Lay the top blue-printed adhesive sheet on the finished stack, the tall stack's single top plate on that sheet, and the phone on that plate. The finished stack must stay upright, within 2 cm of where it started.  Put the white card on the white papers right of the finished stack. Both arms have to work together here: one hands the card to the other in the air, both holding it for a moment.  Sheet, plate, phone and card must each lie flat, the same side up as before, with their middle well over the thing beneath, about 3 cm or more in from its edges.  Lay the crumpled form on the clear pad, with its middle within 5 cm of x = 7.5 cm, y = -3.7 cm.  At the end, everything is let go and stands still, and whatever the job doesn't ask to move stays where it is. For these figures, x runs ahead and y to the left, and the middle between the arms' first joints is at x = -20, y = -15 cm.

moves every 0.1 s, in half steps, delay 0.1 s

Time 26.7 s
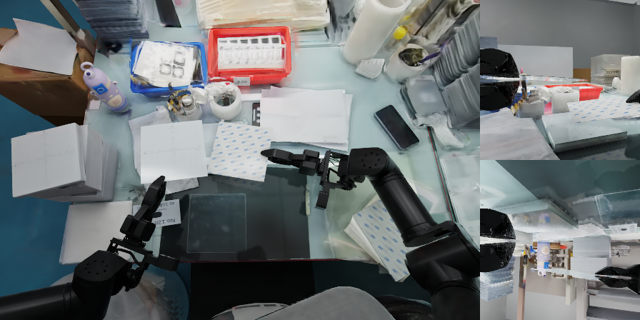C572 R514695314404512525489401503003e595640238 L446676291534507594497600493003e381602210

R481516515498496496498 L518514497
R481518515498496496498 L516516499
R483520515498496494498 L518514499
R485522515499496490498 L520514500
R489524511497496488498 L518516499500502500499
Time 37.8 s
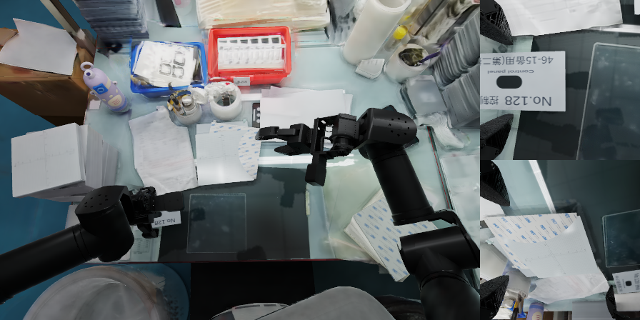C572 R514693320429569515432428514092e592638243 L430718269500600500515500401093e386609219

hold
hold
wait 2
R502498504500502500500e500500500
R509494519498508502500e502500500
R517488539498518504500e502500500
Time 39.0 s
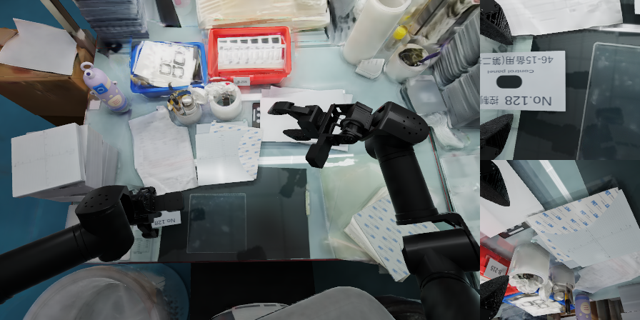C572 R525687339433565534446425537092e593638243 L430718269500600500514500401093e386609219

R617486593489558513500e513500491
R636492587485562515500e515500489
R647498574483562517500e513500491
R660504563480564519500e513500491
R669514545478566522500e515500489
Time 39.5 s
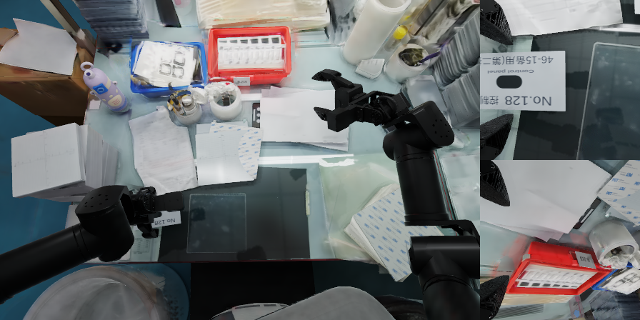C572 R561685364452564560491428569092e596638241 L430718269500600500514500401093e386609219

R673522526478566524500e515500489
R670532505476564524500e515500487
R664538487474562526500e515500489
R653542472474560526500e513500491
R638546457474556528500e513500491
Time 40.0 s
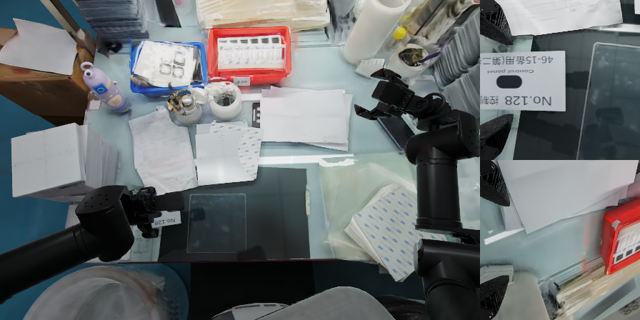C572 R604692365475570567549450571092e599638239 L430718269500600500514500401093e386609219

R618546447474552530500e513500491
R605546440476550528500e513500491
R585542438478544526500e513500489
R567542437480538527500e511500489
R555534442484534525500e509500491
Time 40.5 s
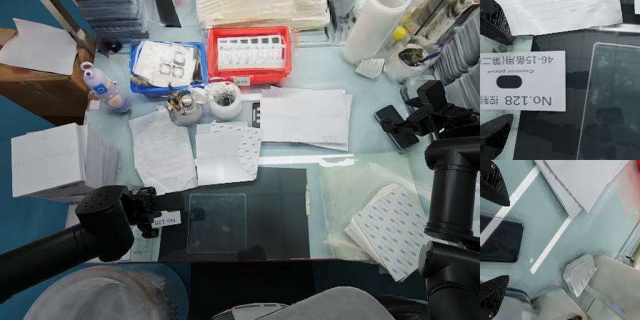C572 R627704351482579559584481550092e601638237 L430718269500600500514500401093e386609219

R542530447486530521500e509500491
R531524458489522515500e506500494
R522516470491514511500e506498498
R514510481493510508500e504498498
R508500495e502500498
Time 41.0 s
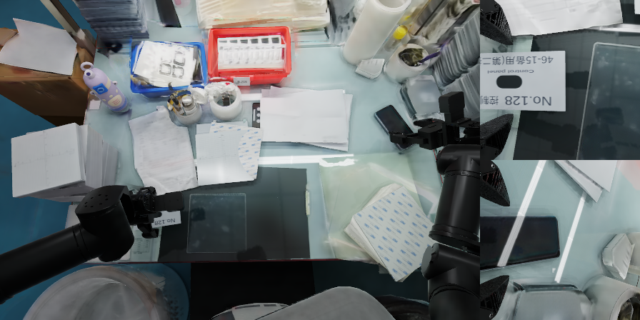C572 R633710341481582554593497536092e603638235 L430718269500600500514500401093e386609219

R506496500
R506496500
R506498500
R506498500
R504498500
R504498500
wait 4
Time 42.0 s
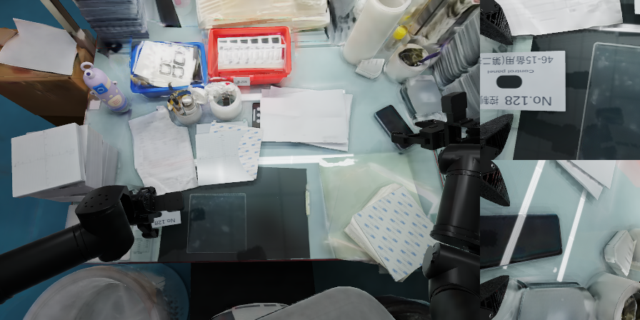C572 R634710341482582554594498534092e603638236 L430718269500600500514500401093e386609219

R500504500
R500508500
R498510500
R496510500
R496510502
R494510502
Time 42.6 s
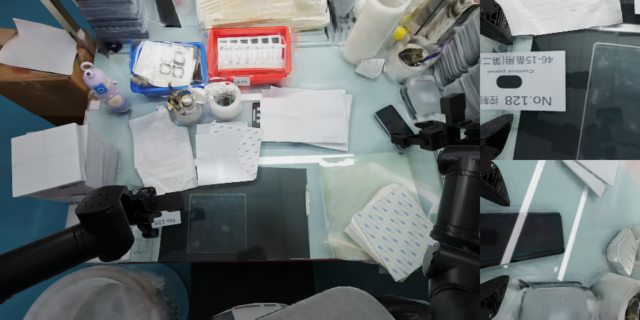C572 R635712341482582554594497534092e603638236 L430718269500600500514500401093e386609219

R494510502
R494510502
R494512502
R494512502
R492512501
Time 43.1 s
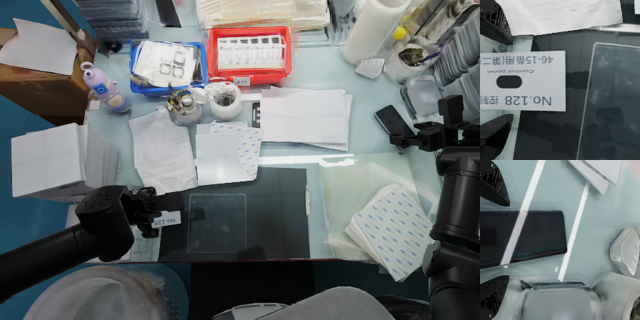C572 R635713341482582554594498534092e603637236 L430718269500600500514500401093e386609219

R492510501
R492506501
R494504502
R494502502
R494502500
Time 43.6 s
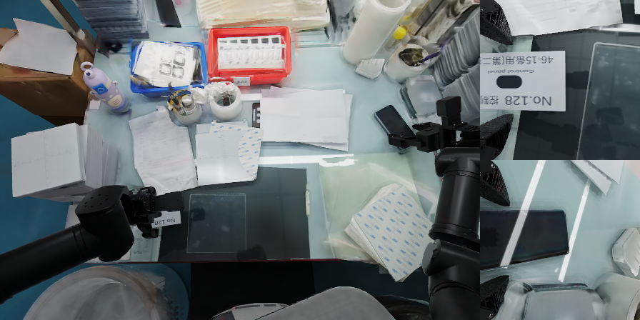C572 R635715341482582554594498534092e603637237 L430718269500600500514500401093e386609219

R494502500
R494502500
R494504500
R496502500
hold
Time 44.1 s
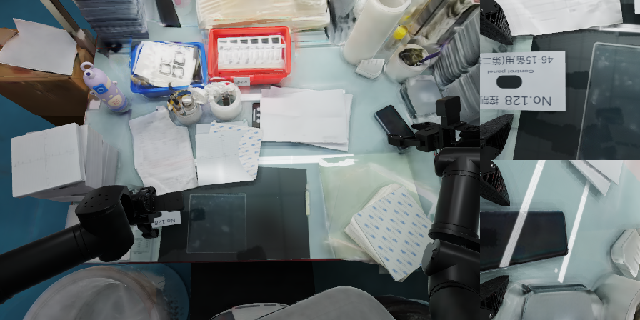C572 R634715342482582554594498534092e603637237 L430718269500600500514500401093e386609219

hold
hold
R498502500500500500463
R500502500500500500463
R500500498500500500468
R502500498500500500478
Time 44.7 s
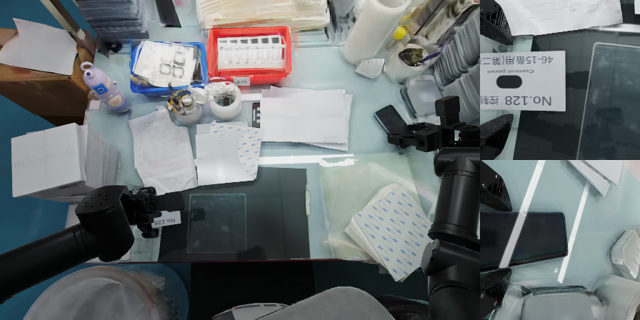C572 R634715342482582554594498534079e602637237 L430718269500600500514500401093e386609219

R502500498500500500478
R500500500500500500478
R492480497
R482458497502496500490
R456434501506490500490
R438422497506488500490
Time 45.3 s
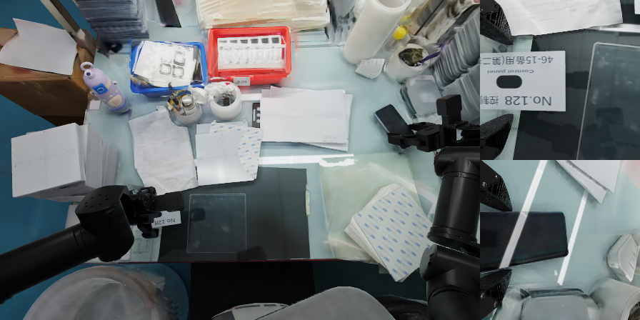C572 R631710340480582554593499536079e602639234 L430718269500600500514500401093e386609219

R422422494506484500490
R418426494506484500490
R412430491506484500490
R410430491506482500490
R410432491506482502490
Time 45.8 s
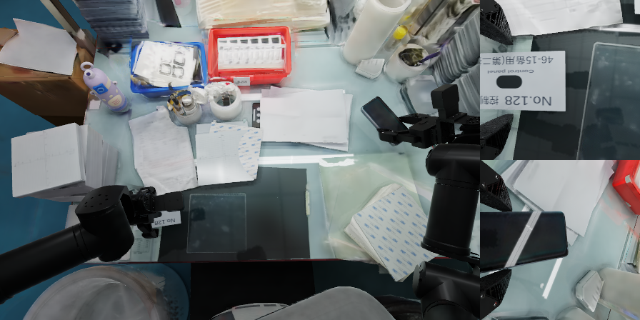C572 R609690337471580553587499549079e600645226 L430718269500600500514500401093e386609219

R410434491506482502490
R408436491506482500490
R408436491506482500490
R416442491506484500490
R426446492504486500490
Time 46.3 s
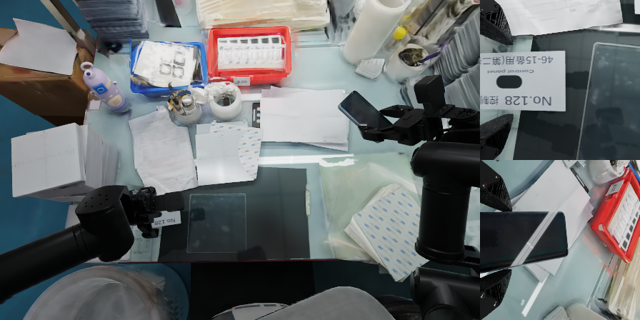C572 R587676333463577551580499561079e599646225 L430718269500600500514500401093e386609219

R458464499504490500490
R488482505504496500490
R502494504
R502494502
R500494502
R500494504
R500494502
R502496502
R500496502
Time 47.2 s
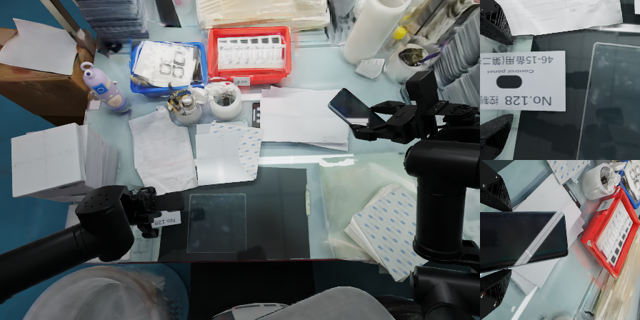C572 R582672333460577550577498564079e599645226 L430718269500600500514500401093e386609219

hold
hold
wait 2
R490502503500498500490e500500502
R457510511500492500490e493498511
R412522517500482502490e486498521
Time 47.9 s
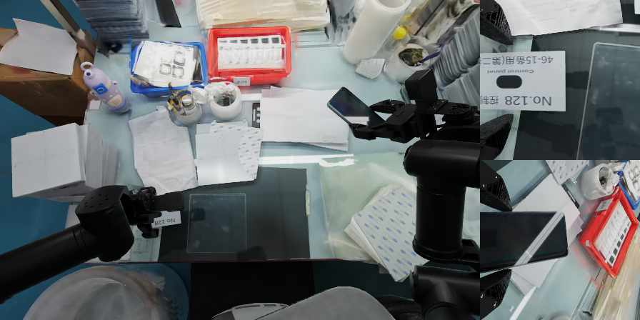C572 R580672334460576550576498564079e598645227 L430718269500600500514500401093e386609219

R368532520500474504490e478496530
R336538515498470504490e471494538
R313542505498466502490e466490546
R300544494498464500490e462488547
R295550476498462500490e460486549
